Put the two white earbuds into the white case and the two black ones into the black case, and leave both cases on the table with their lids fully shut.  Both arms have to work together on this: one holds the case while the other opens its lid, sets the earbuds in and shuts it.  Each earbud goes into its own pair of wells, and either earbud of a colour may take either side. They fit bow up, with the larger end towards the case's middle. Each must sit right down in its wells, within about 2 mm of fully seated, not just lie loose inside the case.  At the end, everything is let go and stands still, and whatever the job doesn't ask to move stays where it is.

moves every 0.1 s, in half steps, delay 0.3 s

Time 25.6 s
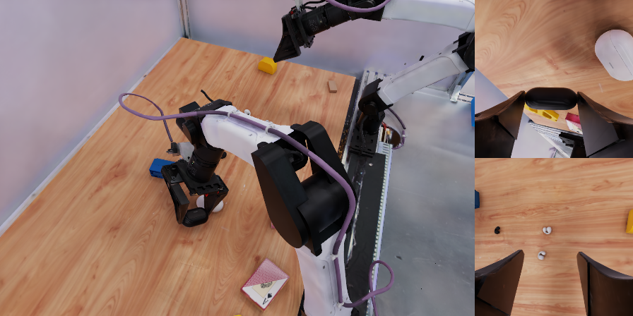C552 R523617434419557516533522592064 L473654335454586479579551534068

R470442385503500475485 L500436570413606535490
R485450381507498477475 L511432576408600539490
R493458377511498478484 L520428582406596543490
R507474376515494480478 L535420587403590548490
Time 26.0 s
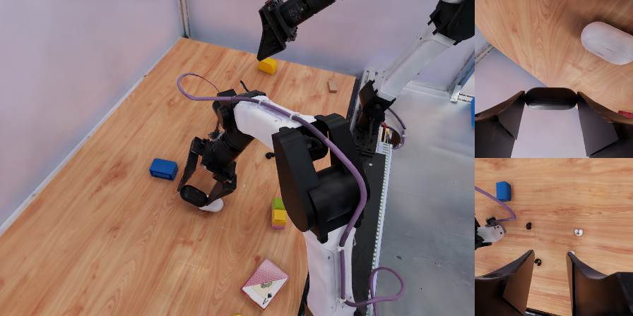C552 R511605413424565506525521595036 L476649348434573483574559468068

R515484379518494480488 L548414590402586551490
R515508405519494485488 L562408592406578556490
R512528429520496489500 L573402593410572558490
R503546469516502497493 L576406580425558556490
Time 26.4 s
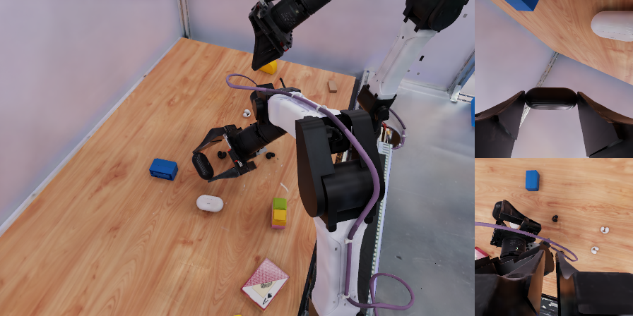C552 R508598385429570499513514598008 L486640364416554495530538413068

R489548493513506503500 L575410570436548555490
R482544510508510506500 L555420551457532545490
R479526509503508510500 L538426537473520537490
R481502505500508513500 L517440517487508529490
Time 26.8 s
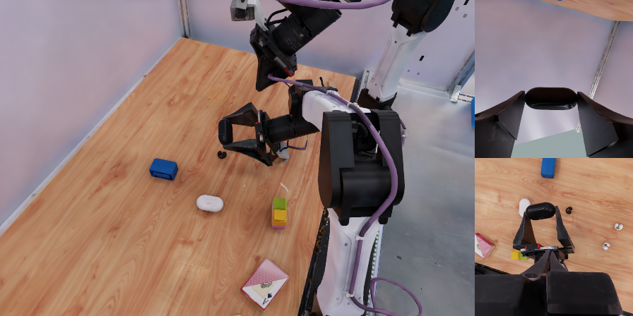C552 R509604377432574501509507599000 L498633376408539508495510401068

R485490507500506513500 L505450506498502523490
R491482508499506511500 L500458500502498519490
R495486509500506510500 L502464499505498516490
R499488511501506507500 L502466496505496516490
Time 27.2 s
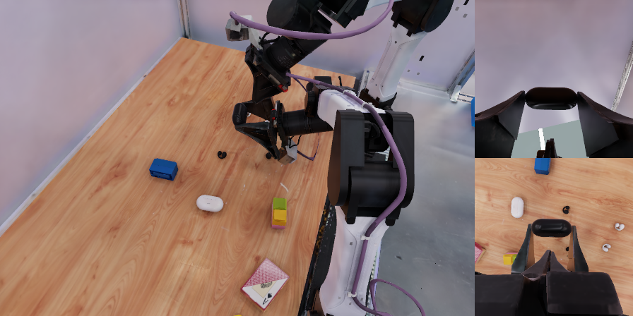C552 R507609377432573503511506599000 L503629380406532513485495401068

R499490511502506506500 L502466496507496515490
R500490510501506504500 L502470496506498513490
R501494507 L502476496505498509490
L500484497504498505490
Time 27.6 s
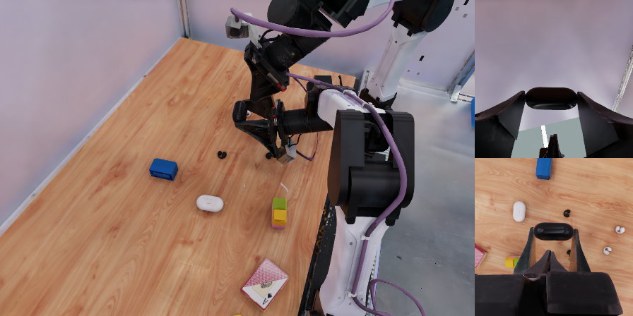C552 R507608378430571503511506599000 L503627380405529513485495401068

L499490496
L500494497
L500496497
hold
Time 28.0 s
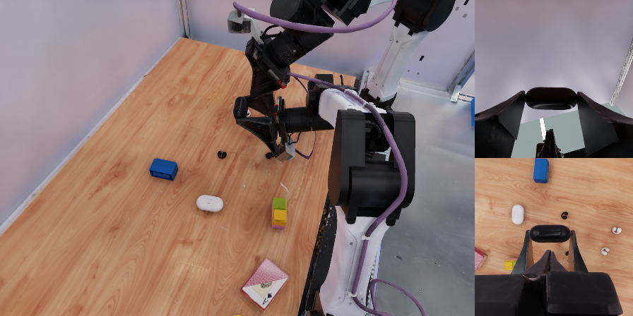C552 R507607379429570505513506599000 L503625380404525512486496401068

hold
hold
hold
hold
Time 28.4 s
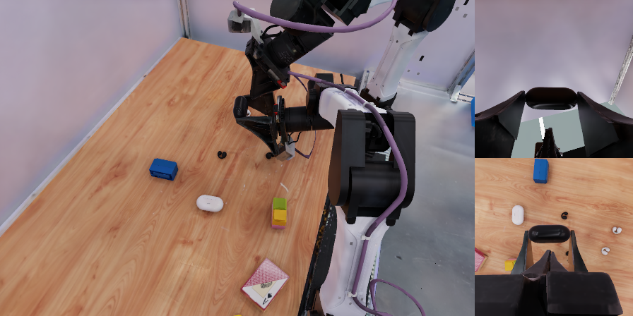C552 R507607379429570505514506599000 L503624380404525512487496401068

hold
R497508497500496497500
R495512494499494496500
R488520492499492496500
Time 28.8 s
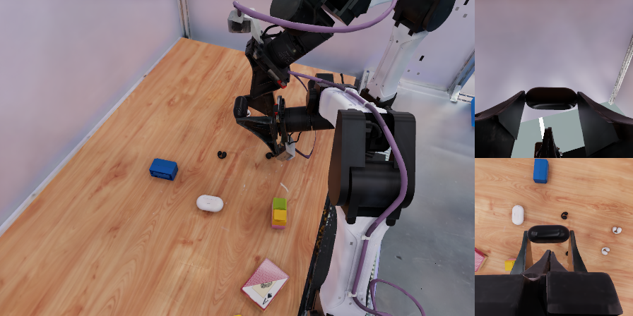C552 R507607379429570505514506599000 L503624380404525512487496401068

R480528488499492493500
R476530489499492493500
R471530490501492494500
R474524493499492496500
R478516495500492497500
R483514495500494497500
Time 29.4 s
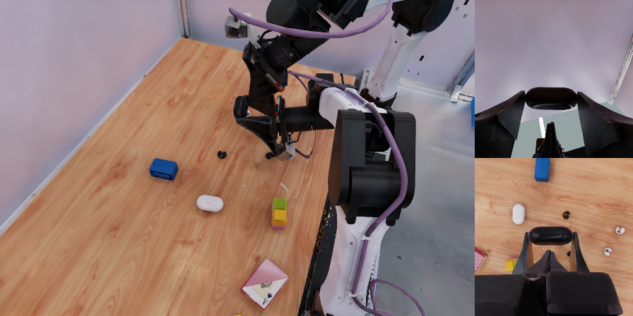C552 R505610378430572504513507599000 L503624380404525512487496401068

R488514494500494497500
R489512493500494497500
R491512495500494497500
R491512495502494496500
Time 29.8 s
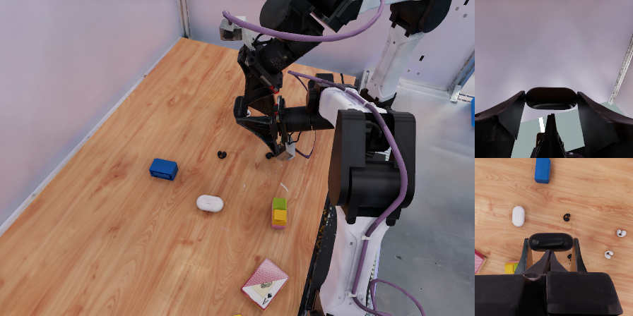C552 R503611378430571504513507599000 L503624380404525512487496401068

R493512495502494496500
R495508497
hold
L499496498
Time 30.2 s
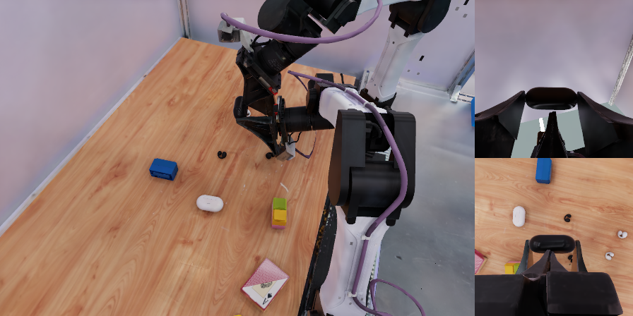C552 R503612377431572503511506599000 L503625380404526512486496401068

L499496498
L499496498
L499496498
L499496498
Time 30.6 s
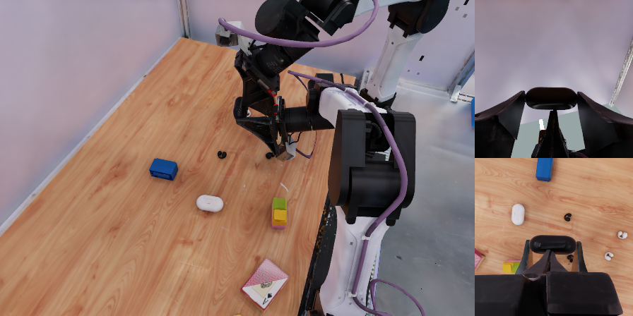C552 R502612377431573502509506599000 L503625380404526512486496401068

L499496498
L499496498
hold
hold
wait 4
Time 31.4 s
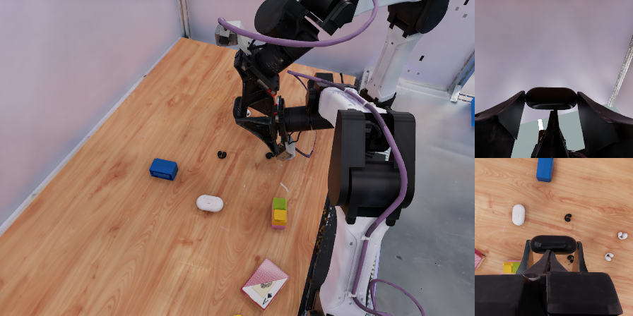C552 R502612377431572502509506599000 L503624380404526512486497401068

R498502501
R496502501
R493504504499500498500
R488506507
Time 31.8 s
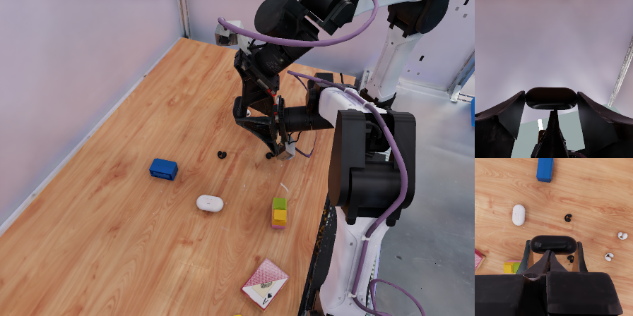C552 R502612377431572502509506599000 L503624380404526512486497401068

R485504507
R484502508
R482500510
R482502510 L503496500
